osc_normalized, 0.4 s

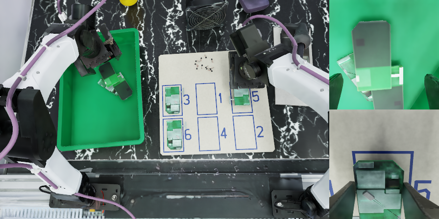R 337 -136 40, 36 6 -93, 5 -100 -4, 43. L 391 277 74, 36 10 -93, 49 -87 9, 77. Camera 3 11 850, 29 9 -95, 4 -100 -8

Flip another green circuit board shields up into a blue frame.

[0.000, 0.003, -0.001, 0.000, 0.000, 0.000, 0.33, 0.001, 0.000, 0.004, 0.005, 0.002, -0.001, -0.76]
